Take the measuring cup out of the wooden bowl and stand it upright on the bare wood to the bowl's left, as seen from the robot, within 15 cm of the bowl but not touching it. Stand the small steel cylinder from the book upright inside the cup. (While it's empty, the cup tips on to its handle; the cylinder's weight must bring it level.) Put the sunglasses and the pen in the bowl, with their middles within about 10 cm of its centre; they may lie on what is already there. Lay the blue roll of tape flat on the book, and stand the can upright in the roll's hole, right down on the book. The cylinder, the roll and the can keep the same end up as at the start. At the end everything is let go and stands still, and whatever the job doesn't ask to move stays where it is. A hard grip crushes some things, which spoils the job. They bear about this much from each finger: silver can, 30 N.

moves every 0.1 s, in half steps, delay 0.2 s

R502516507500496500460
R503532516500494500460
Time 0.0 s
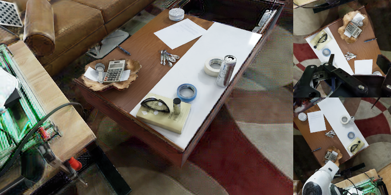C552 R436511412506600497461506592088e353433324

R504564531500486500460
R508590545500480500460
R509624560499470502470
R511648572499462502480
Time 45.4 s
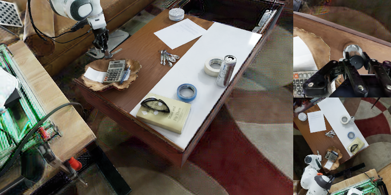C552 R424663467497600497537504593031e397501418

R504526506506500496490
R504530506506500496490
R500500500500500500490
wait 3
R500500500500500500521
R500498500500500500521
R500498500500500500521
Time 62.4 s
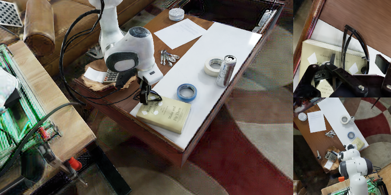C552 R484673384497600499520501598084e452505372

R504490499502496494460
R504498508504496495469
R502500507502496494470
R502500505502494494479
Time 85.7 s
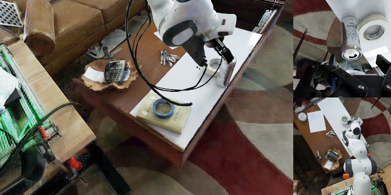C552 R567633401550585517468500595086e455510365

R498496499
R506504502
R511514504
R524534510
R539554516
R548568519
R554574521
R551568518499502497484
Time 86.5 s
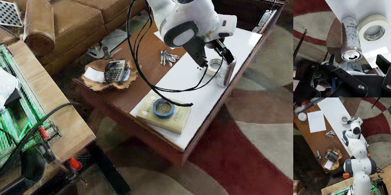C552 R569636402549585517468499595086e455514365

R547560516499502497484
R540548518499502496486
R534540518
R526528517
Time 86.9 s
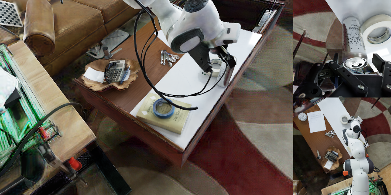C552 R573644403549586517468500595070e453527364

R519520513
R513514511
R509510510
R506510508
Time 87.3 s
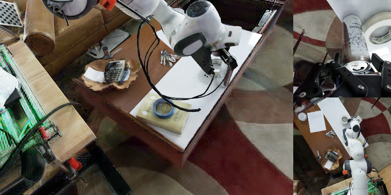C552 R576646404550585517468500595070e451535364

R504510508
R506504506
R514492509
R518480508
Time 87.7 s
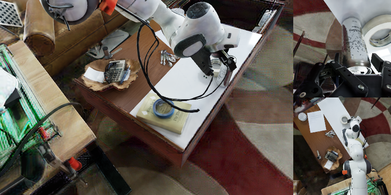C552 R574650404548586516468500595070e450538364

R519476507
R514480503
R509488499
R501498496
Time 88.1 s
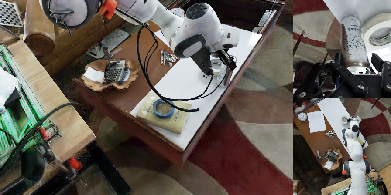C552 R576648405551585517469500595070e449541364

R498502495
R498504495
R498504495
R498502495
R497502497
hold
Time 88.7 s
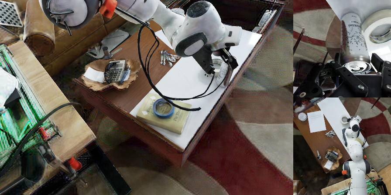C552 R577647405551585517469500595070e449541364

hold
hold
hold
hold
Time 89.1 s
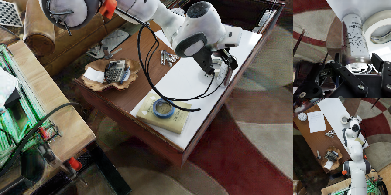C552 R577648404550585516469500595070e449541364

R501496503
R501496503
R501496503
R501496503502500501490
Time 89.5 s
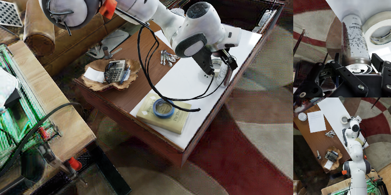C552 R576648404550585516469500595070e449541364

R501496503502500501490
R500498500500500500491
hold
hold
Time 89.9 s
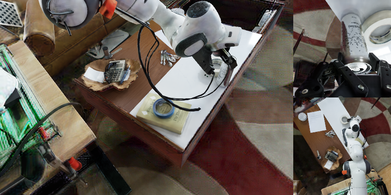C552 R577647405550585517469500595060e449541364

hold
hold
hold
hold
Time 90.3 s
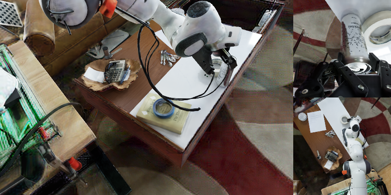C552 R576648405550585517469500595060e449540364

hold
R502498501500500500493
R502500501500500500493
R500500500500500500494
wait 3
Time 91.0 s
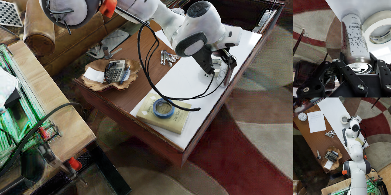C552 R577647405550585517469500595053e450539364

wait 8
R496488499
R492476497
R485450495
R475430493
R455416491
R434410488500498506500
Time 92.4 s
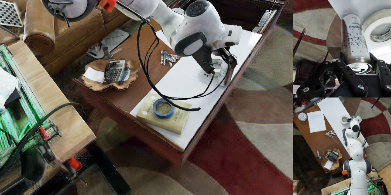C552 R577643404552584516469501595053e451532365

R405408480499498508500
R375414469499498510500
R352440457497500514500
R327476444498504518500
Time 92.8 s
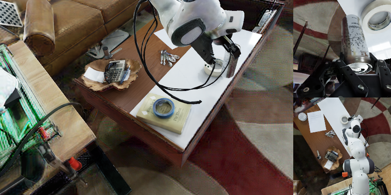C552 R576625403557580517469501595053e454512366

R305510428497520522500
R307516420499536516500
R326496421499554510500
R342476424501566504500
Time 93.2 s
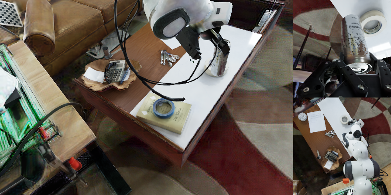C552 R555623394553584513476500597053e452492368

R353466430501576503500
R357462431502580501500
R365466432503578499500
R372470436503576499500
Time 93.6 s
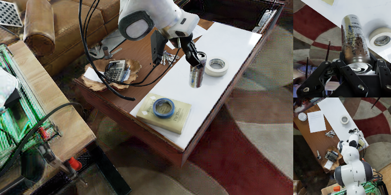C552 R533622381552585493511501599053e442483381

R384478443503566499500e391482600
R396484451504558499500
R416490467504548499500
R431496474506540500500
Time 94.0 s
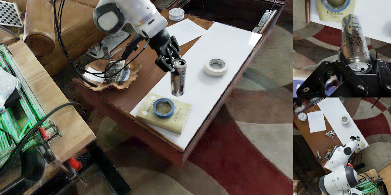C552 R514618370548584474544502590053e428479395

R451516487506526500500e467512529
R464538494506516500500
R482558502506508500500
R499568510
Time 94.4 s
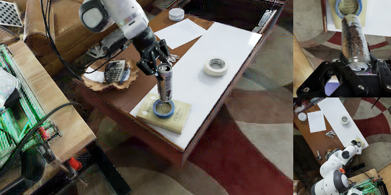C552 R503618364543584468558502581053e420479402

R514564515
R521556520
R527542526e517544506
R527532531e510536508
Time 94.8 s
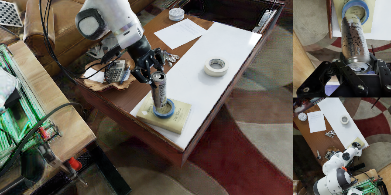C552 R499624361541585467560502580053e423481400

R526524530
R524518527
R525516526
R525516526
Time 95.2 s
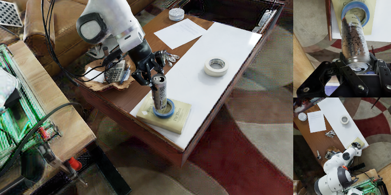C552 R499626362541585468560502580053e425483400

R522514522
R514512513
R508510507
R504506501
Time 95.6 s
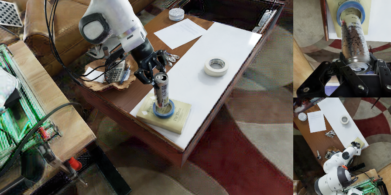C552 R502627365542585469559500580053e425485401

R500500500
hold
R497496501
R496496501
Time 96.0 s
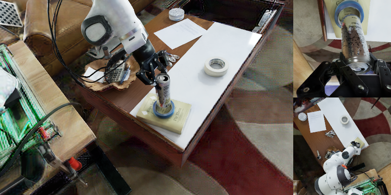C552 R503629365543585469559500581053e425486401

R496496501
R496496501
R496496501
R496496501
R496496501
R496496501
R496496501
R496496501
R496496501
R496498501
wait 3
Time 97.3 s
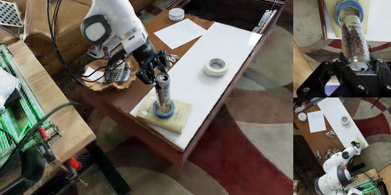C552 R503628365543585469559499580053e425486401

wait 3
R501504498e496506505
R503508497e499510504
R503510492
R505510487
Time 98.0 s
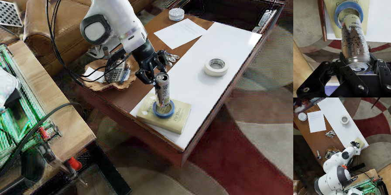C552 R502628366543585470559499581053e425486401

R506514487
R508518488
R510520489
R510524489
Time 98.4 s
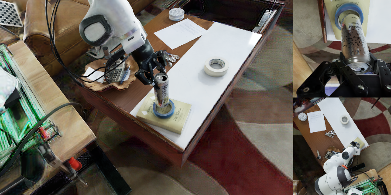C552 R501629365542585470559499581053e425486401

R510528489
R511528491
R515532494
R517534495
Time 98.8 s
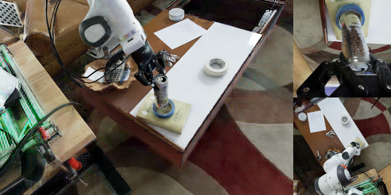C552 R501630365542586469559500581053e425487401

R518532498
R518534496
R518534496
R518530496
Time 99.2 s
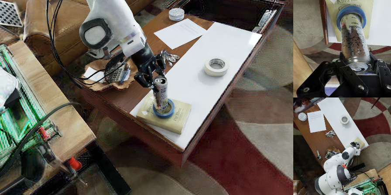C552 R500632365541586469559501581053e426488401

R518532496
R518534496
R518534498
R515540499
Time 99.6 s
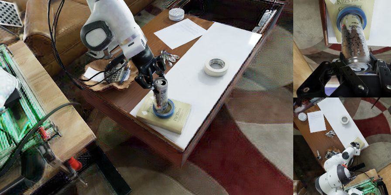C552 R501634364542585469559501581053e426490401

R513544500
R500500500500500500500
R500500500
hold
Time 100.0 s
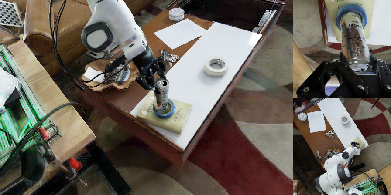C552 R502634364543585469559500581053e427491401

hold
R500500500499500497500
R502500501498500495500
R504500501496500492500
R504502499494500492500
R508502496493502489500
R510504491493502489500
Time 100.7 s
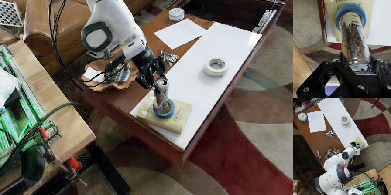C552 R501634365543585469558500581053e425491402

R511510487494502492500
R513514486494502492500
R513518486496504492500e493540514
R513522486496504494500
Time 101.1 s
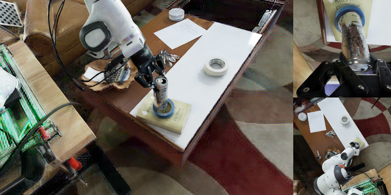C552 R501633366545583468558500582053e423492404

R513526488496502494500
R514530490496500494500
R513534492
R513538494
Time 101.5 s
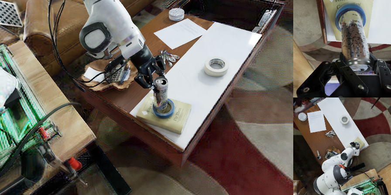C552 R501634365546583467559499581053e423493405

R512542496
R500500500500500500500
R500500500
hold
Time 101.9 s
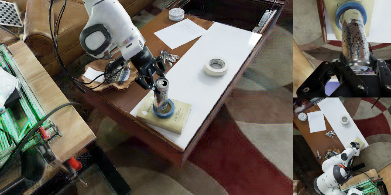C552 R502634364547582467559499581053e423494405

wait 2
R500494500
R500488500
R500484500
R500482500
R501486498498500499500
R503490497
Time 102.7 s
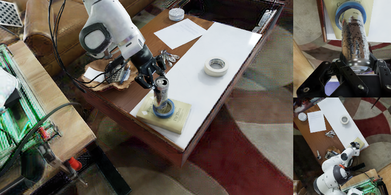C552 R502632365547582467559499581053e423493405

R506494496493500495500
R509498493492502493500e461532533
R511500491490502492500
R512506489489504490500
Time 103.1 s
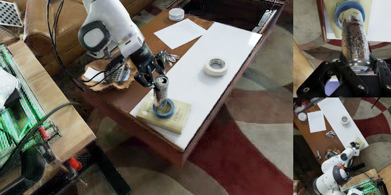C552 R502631365547582467558499581053e421492405

R512510489489504490500
R513510488491504490500
R516512491493502491500
R519510494496502494500
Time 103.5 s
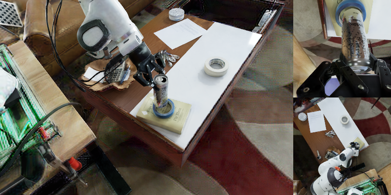C552 R501630365549579464559500581053e416495409

R521510495498502495500
R523508495498504495500
R518508496
R513506500
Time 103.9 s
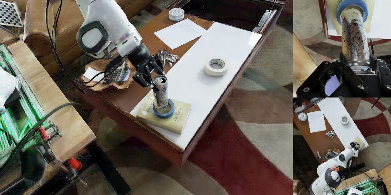C552 R502631364550578462560500580053e413498411

R504506501
hold
hold
R499496497
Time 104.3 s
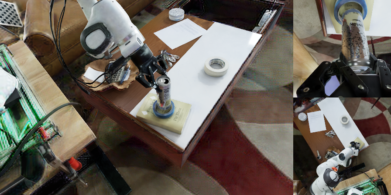C552 R504632364552576461560500580053e412501412

R498496499
R498496499
R497496501
R497498501
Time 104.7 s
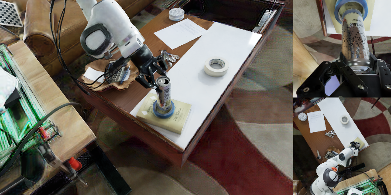C552 R504632364552576461560500580053e412502412

R497498501
R497498501
R497498501
R497496501
R497498501
R497498501
R496498499
R496498499
R497498497
R497500497
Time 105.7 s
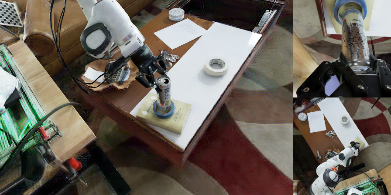C552 R504632364551577461560500580053e412501412

hold
hold
hold
hold
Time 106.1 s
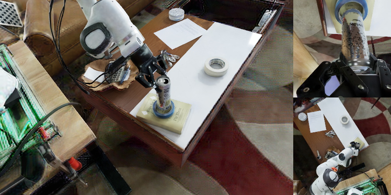C552 R503632364551577461560501580053e412501412

hold
R499504502
R501504503
R502506501
R504506501
R506506500
R506508500
R508510503
R508512503
R509514503
R509516503
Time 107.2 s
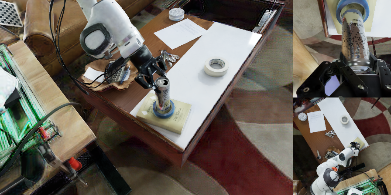C552 R503632363550577461561501580053e413501412

R511518504
R512518502
R512520502
R513522500
